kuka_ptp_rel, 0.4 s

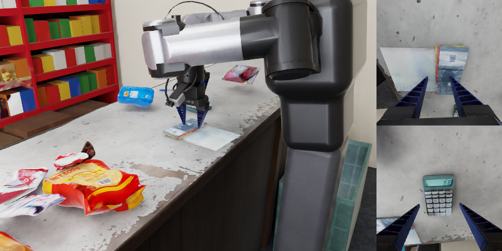R joints -84 -46 66 -65 -87 89 -44, 458 -190 48, 0 0 -100, -15 -99 0, 103. L joints -82 39 -69 -98 81 85 -77, 341 25 32, 0 0 -100, 100 -4 0, 58. Camera -203 936 470, 48 -79 -39, -85 -52 1

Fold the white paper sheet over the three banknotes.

R: GRIP(103.4)
L: PTP_REL {A1 -0.16, A2 -0.35, A3 0.04, A4 1.50, A5 0.11, A6 -0.08, A7 1.11}
L: GRIP(58.1)
